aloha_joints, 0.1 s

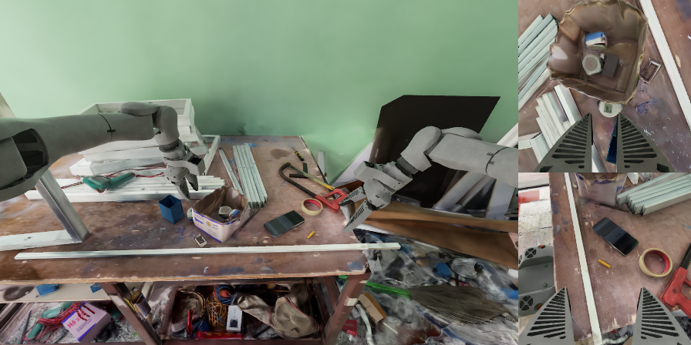R joints 21 -62 -79 -73 26 -16 72, 589 -281 129, 10 46 -88, 98 -21 0, 119. L joints -35 46 93 -69 3 4 -68, 686 284 147, 24 -4 -97, -91 34 -24, 42. Base. Camera 49 24 655, 84 0 -54, 0 -100 1
[-0.613, 0.804, 1.631, -1.207, 0.055, 0.062, -1.193, 0.35, 0.369, -1.077, -1.376, -1.280, 0.448, -0.286, 1.248, 0.99, 0.000, 0.000, 0.000]

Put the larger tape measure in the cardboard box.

[-0.614, 0.801, 1.631, -1.200, 0.070, 0.055, -1.207, 0.36, 0.369, -1.077, -1.376, -1.280, 0.448, -0.286, 1.248, 0.99, 0.000, 0.000, 0.000]
